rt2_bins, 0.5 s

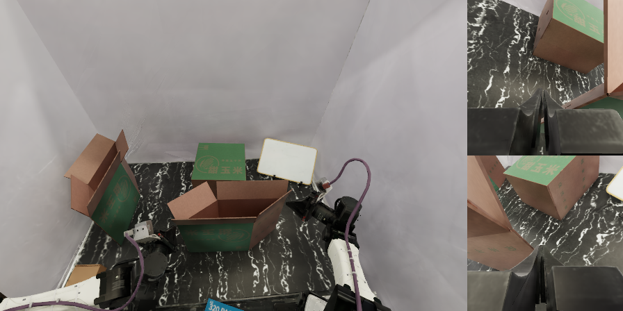R 319 -274 223, 69 71 -11, 64 -68 -35, 0. L 216 159 198, 99 4 -14, 9 -91 41, 0. Camera -78 -56 867, 71 0 -71, 2 -100 1

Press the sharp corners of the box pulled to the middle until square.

0 134 136 123 136 134 121 255 129 127 133 129 125 127 255
